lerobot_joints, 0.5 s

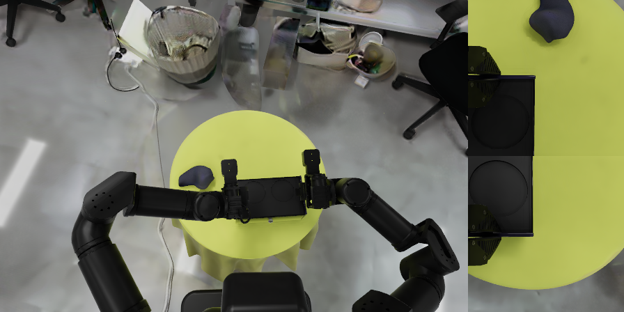R joints -41 -52 46 -112 -134 45 -81, 437 -203 111, 29 2 -96, 4 -100 -1, 6. L joints -105 31 -122 -120 158 -10 64, 423 36 115, 28 0 -96, 4 -100 1, 6. Camera 71 42 1279, 40 0 -92, -2 -100 -1
{"right_j1.pos": -41.4, "right_j2.pos": -52.5, "right_j3.pos": 45.9, "right_j4.pos": -111.5, "right_j5.pos": -134.2, "right_j6.pos": 45.3, "right_j7.pos": -81.2, "right_grip.pos": 6, "left_j1.pos": -104.5, "left_j2.pos": 31.4, "left_j3.pos": -122.0, "left_j4.pos": -120.4, "left_j5.pos": 158.4, "left_j6.pos": -9.9, "left_j7.pos": 64.3, "left_grip.pos": 6}

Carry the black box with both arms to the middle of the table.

{"right_j1.pos": -47.2, "right_j2.pos": -46.1, "right_j3.pos": 53.5, "right_j4.pos": -107.8, "right_j5.pos": -133.5, "right_j6.pos": 30.9, "right_j7.pos": -86.1, "right_grip.pos": 0, "left_j1.pos": -106.6, "left_j2.pos": 31.3, "left_j3.pos": -123.3, "left_j4.pos": -100.8, "left_j5.pos": 154.5, "left_j6.pos": 17.4, "left_j7.pos": 52.3, "left_grip.pos": 0}
